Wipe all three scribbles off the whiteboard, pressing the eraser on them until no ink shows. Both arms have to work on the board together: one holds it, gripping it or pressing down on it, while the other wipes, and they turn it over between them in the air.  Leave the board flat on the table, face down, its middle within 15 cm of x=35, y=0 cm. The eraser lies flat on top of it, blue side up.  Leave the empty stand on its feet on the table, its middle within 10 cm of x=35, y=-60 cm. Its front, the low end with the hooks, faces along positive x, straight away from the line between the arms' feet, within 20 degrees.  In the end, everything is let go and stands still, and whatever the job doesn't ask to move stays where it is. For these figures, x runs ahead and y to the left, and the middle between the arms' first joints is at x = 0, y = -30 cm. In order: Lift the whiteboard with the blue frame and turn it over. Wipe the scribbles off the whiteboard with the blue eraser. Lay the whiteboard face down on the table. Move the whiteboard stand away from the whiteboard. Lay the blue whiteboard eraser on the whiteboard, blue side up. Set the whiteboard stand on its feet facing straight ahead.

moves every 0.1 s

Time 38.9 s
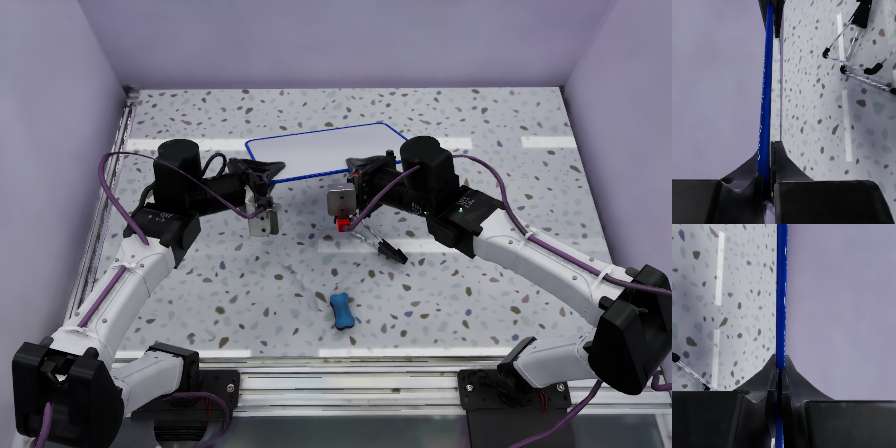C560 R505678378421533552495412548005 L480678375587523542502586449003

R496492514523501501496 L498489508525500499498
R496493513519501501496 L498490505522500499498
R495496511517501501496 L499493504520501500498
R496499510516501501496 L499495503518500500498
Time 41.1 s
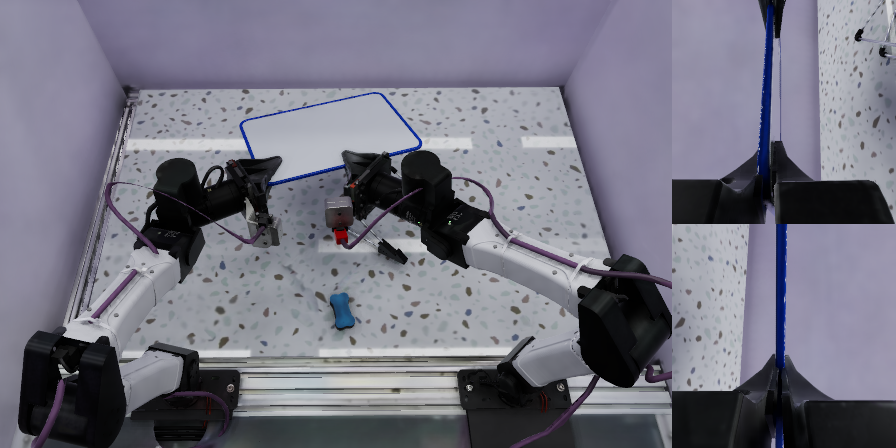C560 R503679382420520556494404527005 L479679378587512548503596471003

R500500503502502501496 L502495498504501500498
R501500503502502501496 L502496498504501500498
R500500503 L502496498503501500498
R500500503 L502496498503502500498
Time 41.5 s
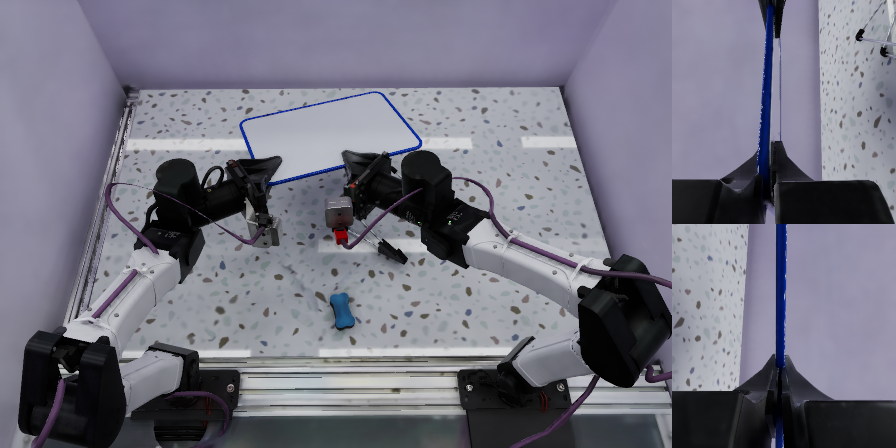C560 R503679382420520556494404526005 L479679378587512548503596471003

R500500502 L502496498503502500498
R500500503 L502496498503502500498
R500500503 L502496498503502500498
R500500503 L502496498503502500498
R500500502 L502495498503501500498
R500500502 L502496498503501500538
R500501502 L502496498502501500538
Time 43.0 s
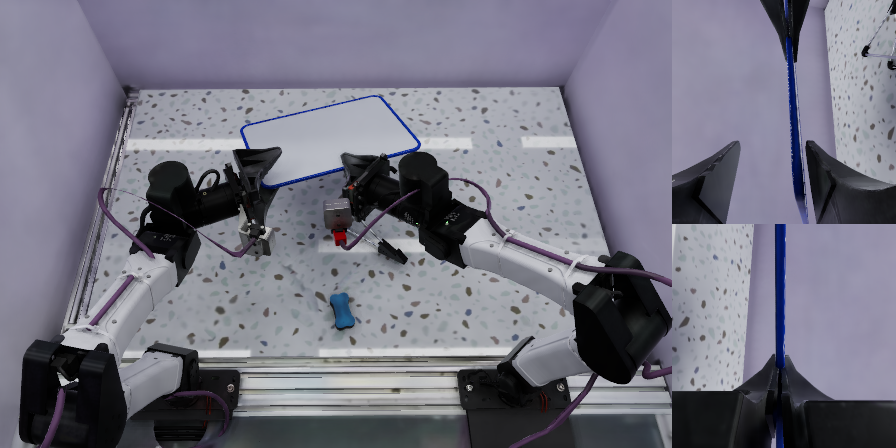C560 R503681382420522556493404527005 L478675373591507541501598481054

R502492501503502502496 L461505492493492501500
R497499498502498502496 L463510491489491500500
R492508495501495500496 L462511491486489499500
R488512493501492500496 L456510490484486498500
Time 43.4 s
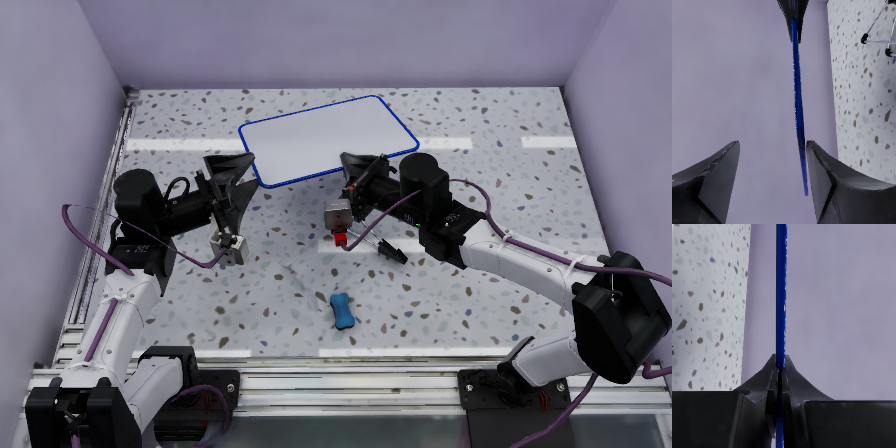C560 R502681382419520555494404526005 L468672369590507544502598480054

R478520491501488499496 L460508492482483497500
R470526487500484499496 L468511494479483495500
R464523485502482500496 L474513498476482494500
R458515483503482502496 L475511501475480493505
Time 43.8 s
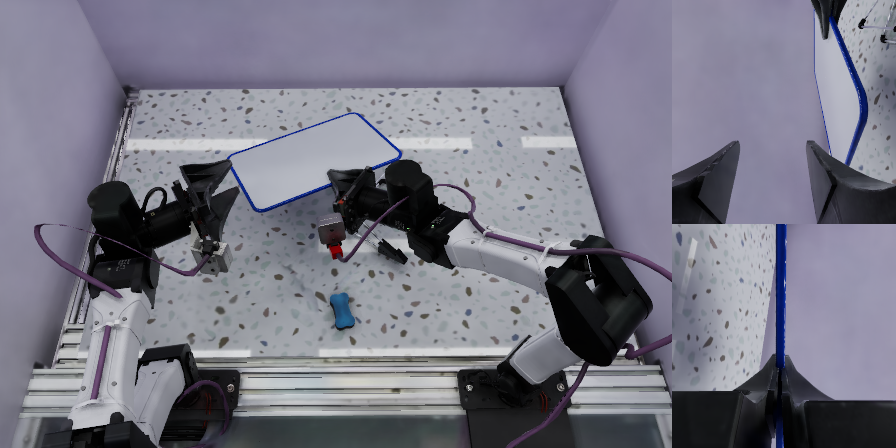C560 R496693380414527544485406529005 L461672365586508550506596474054

R454507484504483503496 L474508503475479493505
R451502485504484504496 L473507505475477493500
R461491491505488505496 L475509507478479494500
R459482495506490507496 L475510507478478494500
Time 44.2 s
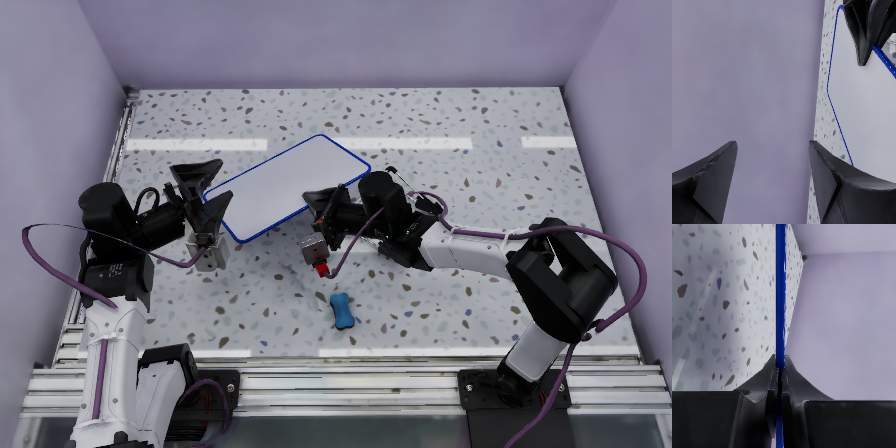C560 R485702375410531531478407530005 L458670363582511556512593465058

R457478496507491508496 L474510506478477494500
R449480496507490507496 L471508506477475494500
R458483495505491506496 L474507505480478494500
R459488494504491505496 L473508505479477494500
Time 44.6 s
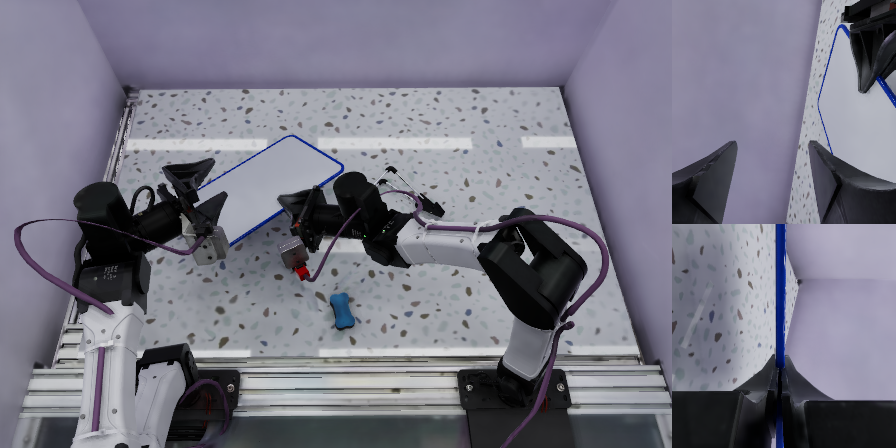C560 R473703373407530524477406527005 L456669363577514562518589457058

R459489495504491505496 L472510504478477494500
R451491495504491505496 L470508503477475493500
R461490494504492505496 L473508502481478495500
R463495492503492505496 L472510501480477494506
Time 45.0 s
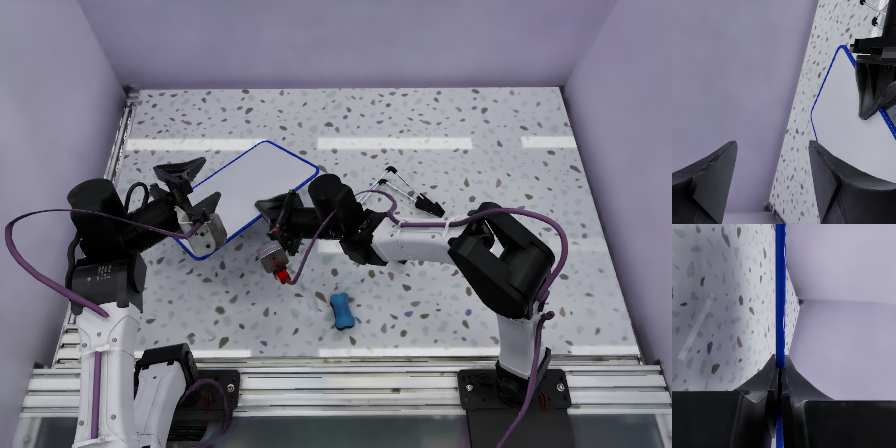C560 R462707372406530517475407525005 L453668364572518567526583451059

R465499493503492505496 L471511500479476494506
R462500496504492505496 L470508500478475494500
R465509495504493505496 L468506499477473493500
R470516494503493505496 L467507498476472493500
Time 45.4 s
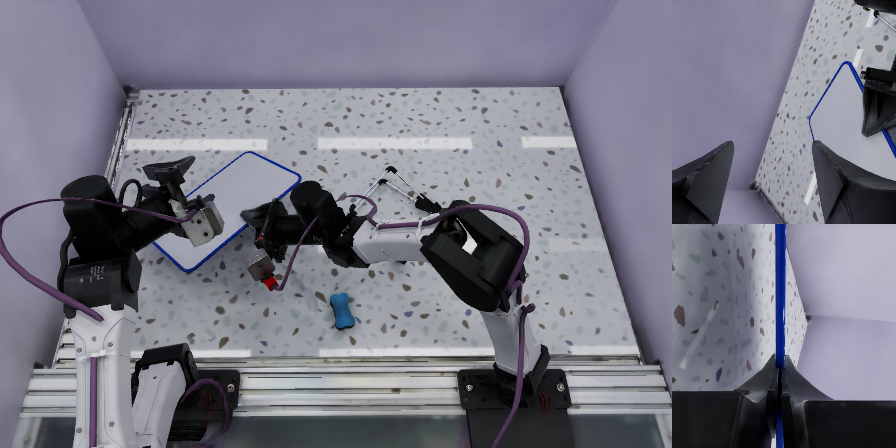C560 R454715370406532512472407525005 L450666363565522573534577446064

R477510496504495506496 L469510497477473493500
R483512499504496507496 L467512496476472493500
R487510500505497508496 L467513496475472493500
R488503500505497509496 L469512495477474493500
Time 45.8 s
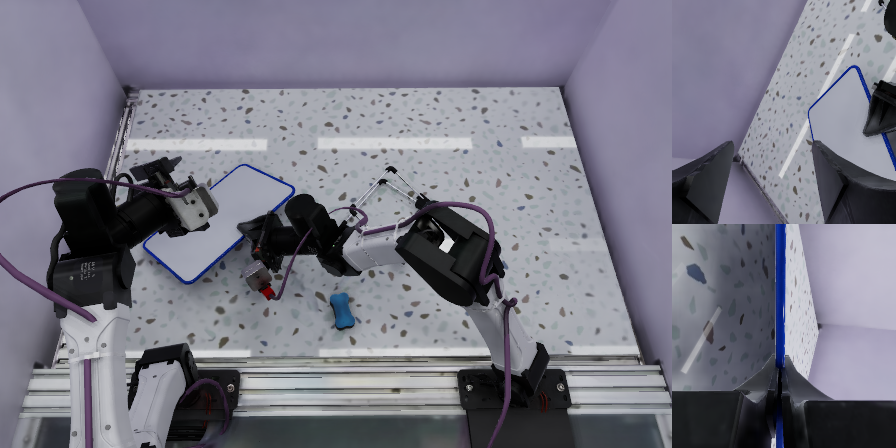C560 R451725370405531510472407523005 L445665363556529578545568442064

R490509499504498507496 L470511495479475494505
R493512498502498505496 L472513493480476495505
R494515497501498504496 L473511493482477495500
R496516496 L474510494483479496500
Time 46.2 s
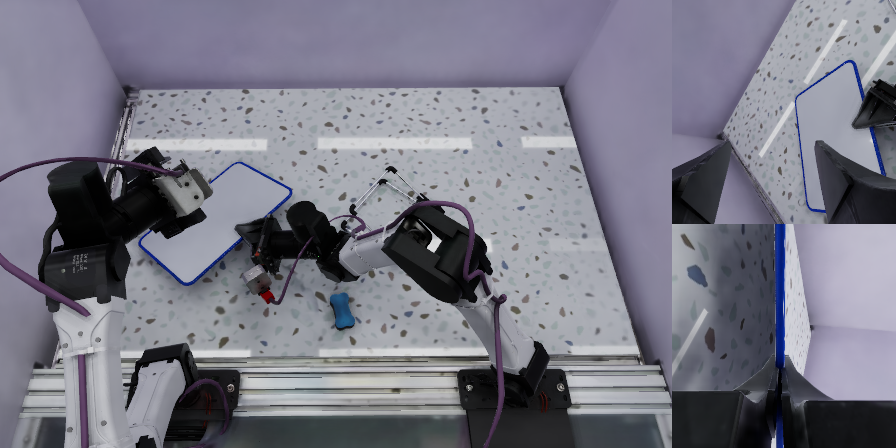C560 R450728371404525511477405519005 L442665362549536579554560440068

R497517495 L476509494485480496500
R498517495 L477509494486482497500
R499515495497498499496 L475508493486480497500
R499513494497498498496 L474507492485479497500
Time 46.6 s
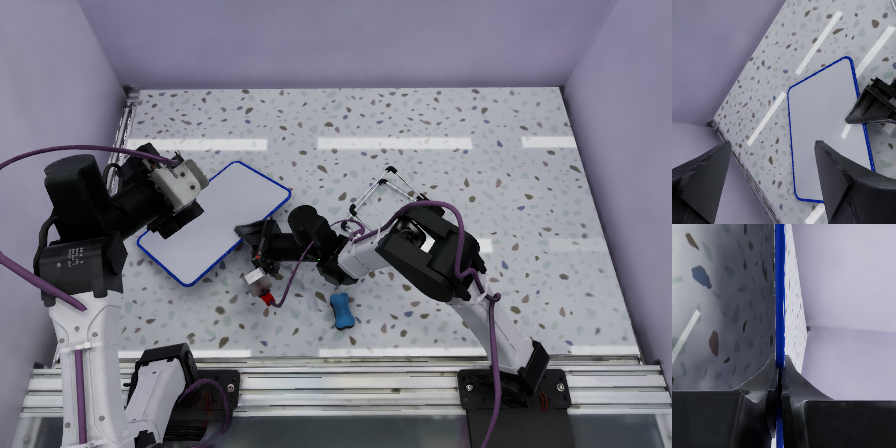C560 R449730371403523511479404517005 L441665362546540580558554439068

R500512494496499497496 L473505492484478497500
R500512494496499497496 L473506492484477496500
R500512494496499497496 L475508492485479497500
R500512494496499497496 L478510491488482498500
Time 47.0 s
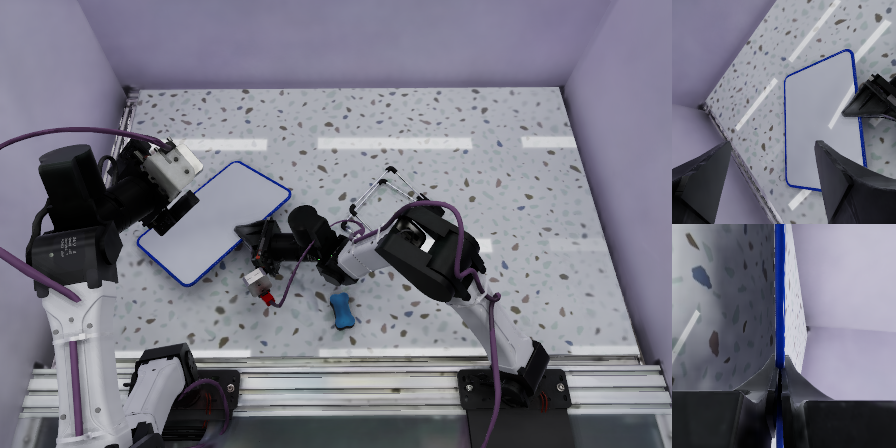C560 R449730371403523511479404517005 L438664362541545579564548440068

R500512494496499497496 L480509492490484499500
R500512494496499497496 L481508492491486500500
R500512495496499497496 L482506493492486500500
R500512495496499497496 L482505493493486500500
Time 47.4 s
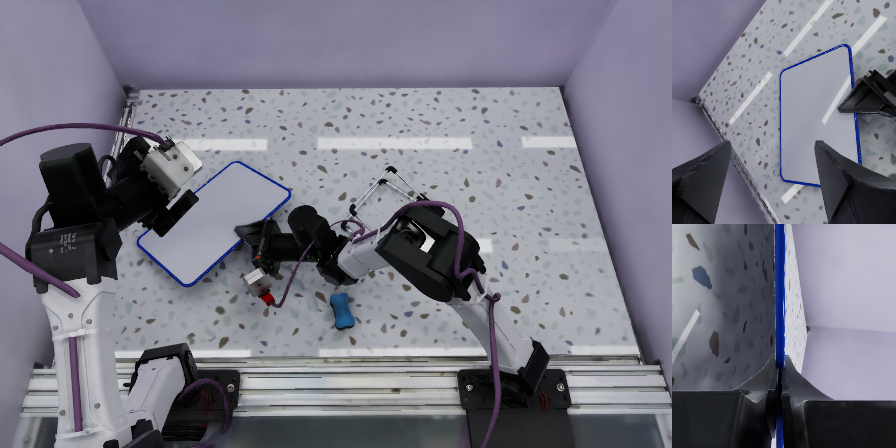C560 R449730371403523511479404517005 L438666362540547579566545440068

R500511495496499497496 L482505494493487500500
R500511495496499497496 L482505494494487500500
R500511495496499497496 L483505494494487500500
R500511495496499497496 L484505494494487500500
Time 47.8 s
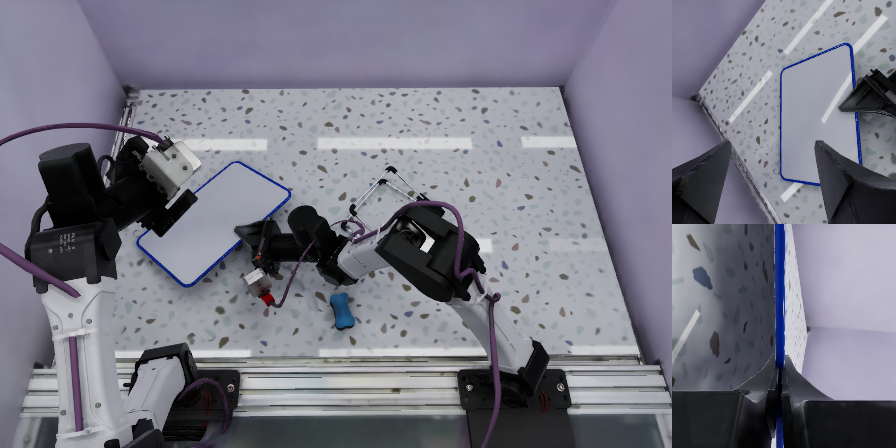C560 R449730371403523511479404517005 L437666362539547579566545440068

R500511495496499497496 L484505494494488500500
R500511496496499498496 L484505494494488500500
R501510496497499498496 L484505494494488500500
R501508498497499498496 L484505494494488500500
R501506499 L485505494494488500500
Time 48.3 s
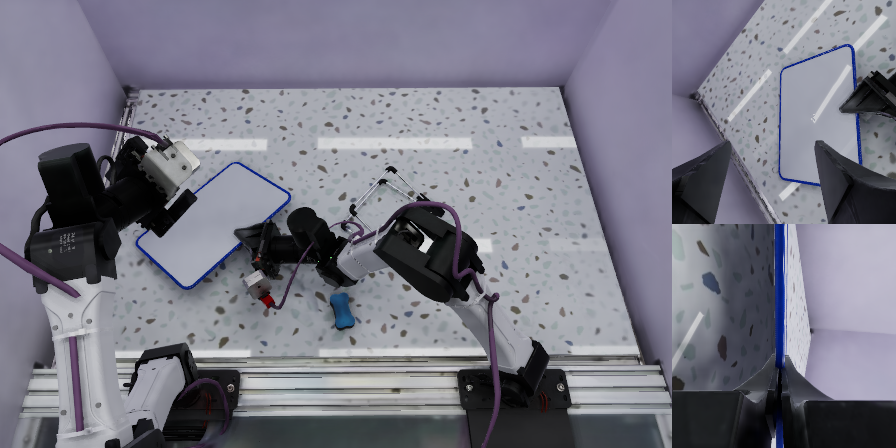C560 R449731370403524510478404518005 L437666362538548579567544441068

R501505499 L486504494495489501500
R501505499 L488503496496491501500
R501505499 L490502497497492501500
R501505499 L491501497497493501500
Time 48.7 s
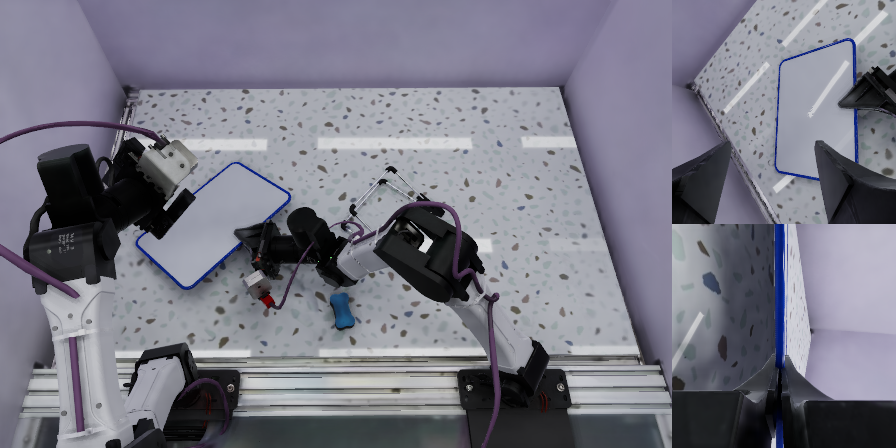C560 R449731370403524510478404518005 L435667361536550579570542442068

R501505499 L491501498498493502500
R501505499 L491500498498494502500
R501505499 L491501498498494502500
R501505499 L492501498498495502500
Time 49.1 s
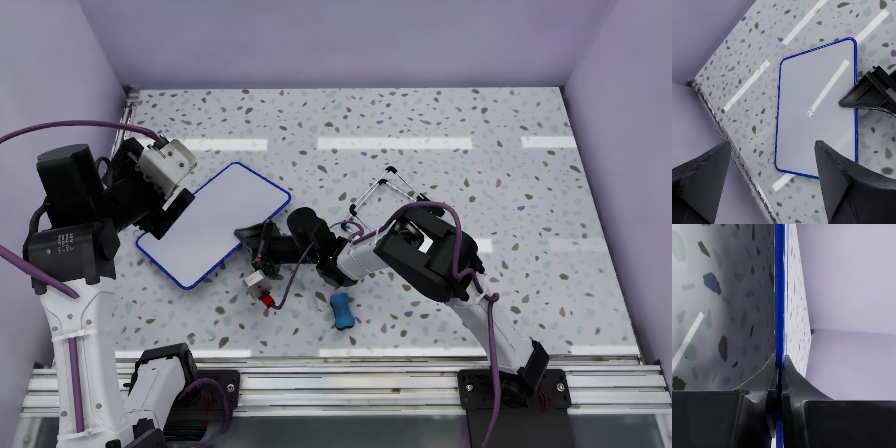C560 R449731370403524510478404518005 L435667361535550579570542442068

R501505499 L492501498498495502500
R501504499 L492501499498495502500
R501504499 L492501499498495502500
R500499501495500495526 L492501499499495502500
R498494502492500491526 L492501499499495502500
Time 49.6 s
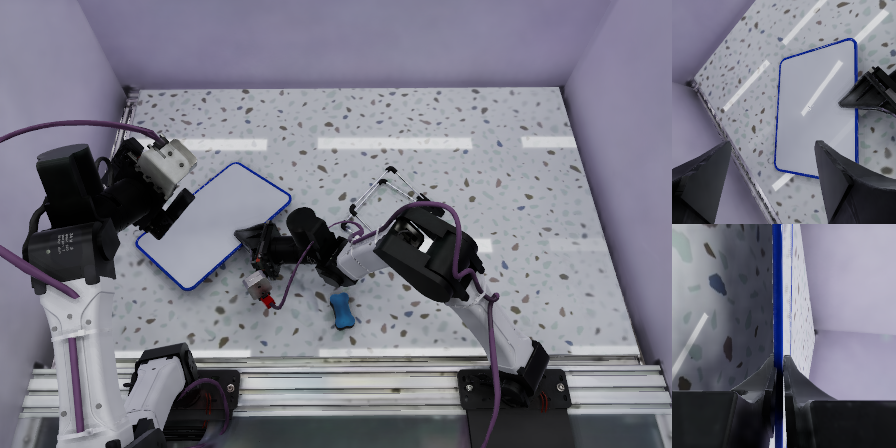C560 R450734369404528508474406523017 L435667361535550579570542442068

R497496503488500486538 L492501499498495502500
R493482509489501487517 L492501499498495502500
R493480510488501486527 L492501499499495502500
R498488508486501483516 L492501499499495502500
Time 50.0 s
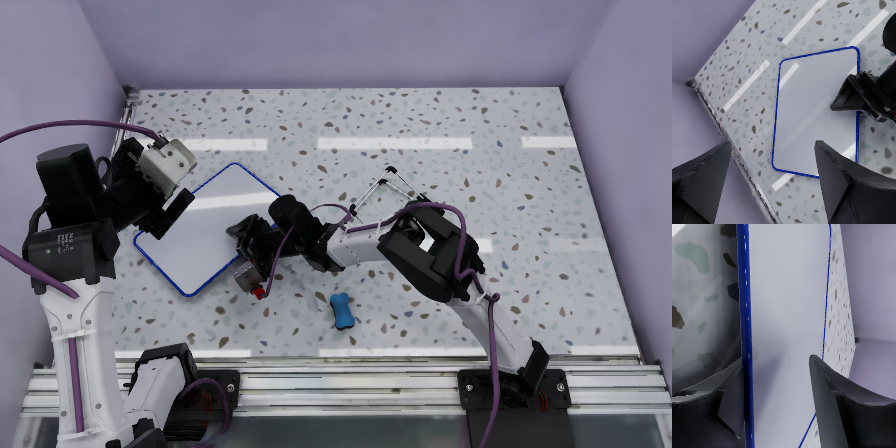C560 R446736370410543502460415536054 L435667361535550579570542442068

R504494505487501482516 L492502499498495502500
R510501501487501482506 L492502499498495502500
R514502496491501486500 L492502499498495502500
R517503493494501490500 L492502499498495502500
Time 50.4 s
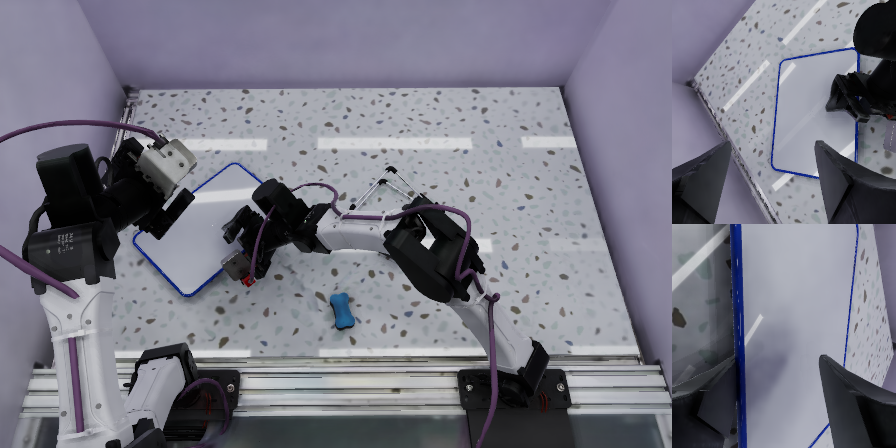C560 R447735369417556495448428546064 L435667361535550579570542442068

R520502491497501493500 L492502499499495502500
R525502487497501493500 L493501499499495501500
R527488487495506492500 L495501499499496501500
R525473490493511492500 L496500499499497500500
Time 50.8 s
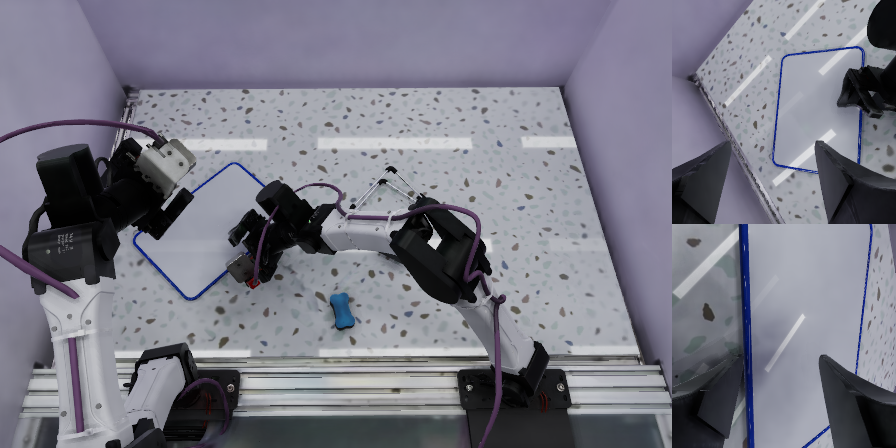C560 R451736365420560493445434551064 L434667361533551580571542444068

R520462493493514493500 L496500499
R518448497495517495500 L497500499
R515434502498519497500 L497500499
R512433507501518499500 L498500499
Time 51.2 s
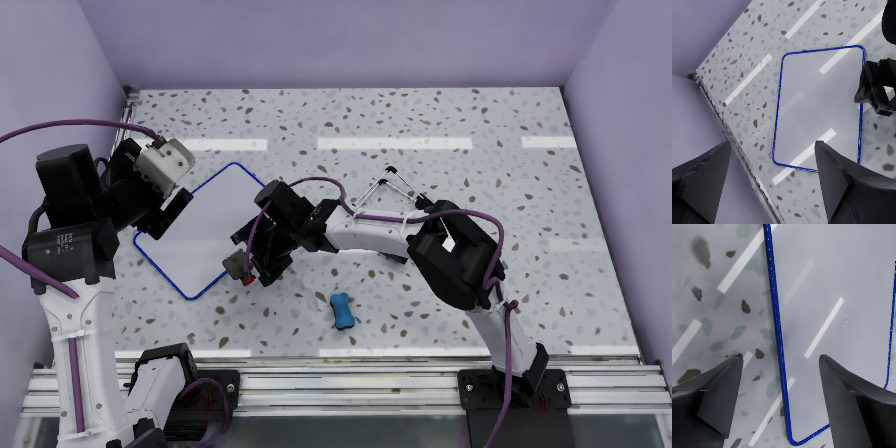C560 R458730360427569495446448566065 L434667361532551580571542444068

R517433513501520500500 L498500500
R524438517500523499500 L498500500
R536448521498525498500 L504501497499496499500
R542454525498525498500 L510503493498493498500
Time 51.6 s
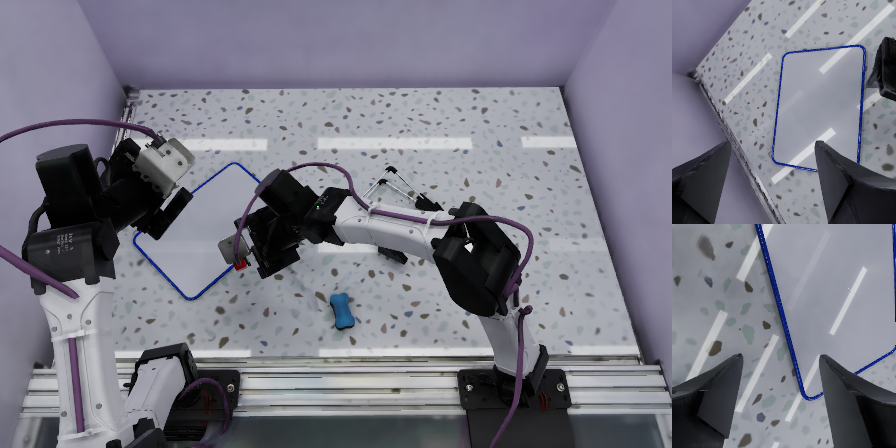C560 R464721359432574501456458579065 L434667360531552580572541445068

R534460524501520500500 L511503493498493498500
R539468528502520500500 L514504491498491497505
R543477528501520498500 L513508491496487497505
R541482525501518498500 L511511493495487497500
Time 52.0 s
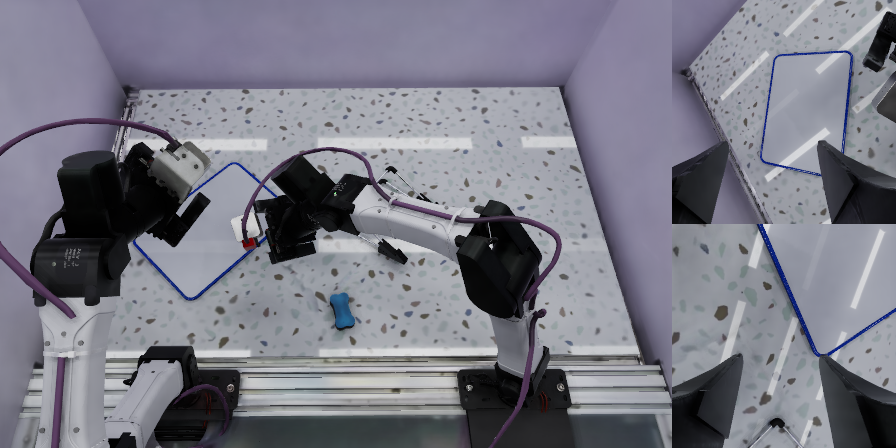C560 R475717363437577508469465588065 L441666357531552580574539446072

R544481527501519498500 L513513493495486497500
R545479527501519498500 L508513493495483496500
R541479525502517499500 L506513494496483497500
R543479526502518499500 L509513493496483496500
